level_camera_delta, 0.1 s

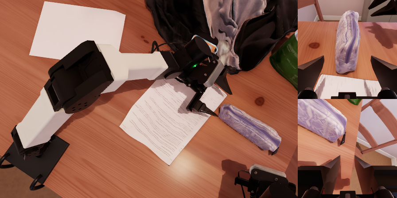R 346 681 -52, 56 66 50, 83 -48 -28, 29. L 215 688 150, 75 39 -54, -57 -4 -82, 81. Camera 753, 0 97 23, 100 0 0

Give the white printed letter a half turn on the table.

R486481480500502505506 L489499503499488512501
